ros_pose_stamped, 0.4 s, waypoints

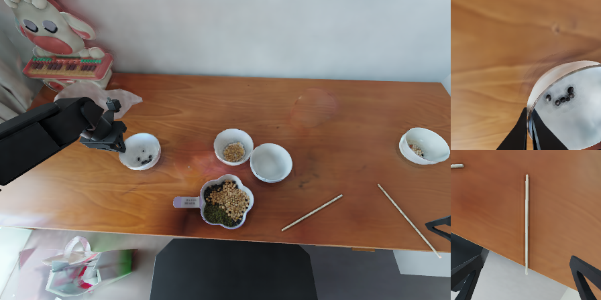R 302 -471 104, 25 11 -96, 40 -92 0, 99. L 512 332 54, -1 -14 -99, -9 -99 14, 5. Base. Camera 216 24 567, 49 0 -87, -1 -100 0
right_pose: {position: {x: 0.3016, y: -0.4708, z: 0.1037}, orientation: {x: -0.970, y: -0.201, z: -0.134, w: 0.028}}
right_gripper: {position: 0.0993}
left_pose: {position: {x: 0.5116, y: 0.3316, z: 0.0540}, orientation: {x: 0.996, y: -0.046, z: -0.003, w: 0.071}}
left_gripper: {position: 0.0046}
base: {forward: 0.0000, left: 0.0000, turn_left: 0.000}

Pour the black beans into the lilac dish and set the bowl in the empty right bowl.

right_pose: {position: {x: 0.3017, y: -0.4705, z: 0.1036}, orientation: {x: -0.970, y: -0.201, z: -0.134, w: 0.028}}
left_pose: {position: {x: 0.5117, y: 0.3320, z: 0.0619}, orientation: {x: 0.997, y: -0.045, z: -0.003, w: 0.070}}
left_gripper: {position: 0.0000}
